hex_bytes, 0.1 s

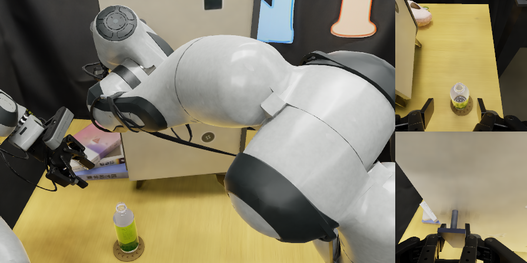R -185 551 832, -14 75 64, 98 4 17, 31. L -288 754 698, 64 77 -3, -6 0 -100, 65. Camera 1080, 0 65 76, 100 0 0

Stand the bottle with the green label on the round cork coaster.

8427F483D7CF7FE833FFD7FD80780180080080046B
